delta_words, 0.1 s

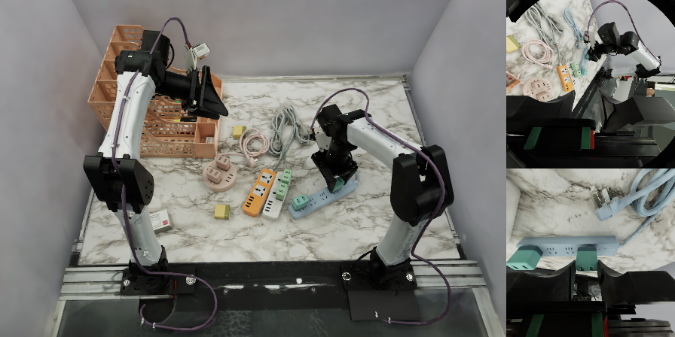R 252 875 453, 0 100 0, 89 0 45, 41. L -86 636 530, 88 47 11, 47 -78 -41, 51. Camera 948, 0 87 50, 100 0 0

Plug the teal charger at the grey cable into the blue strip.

R down 16 tipaway 0 close 41 L tipaway 0 close 1
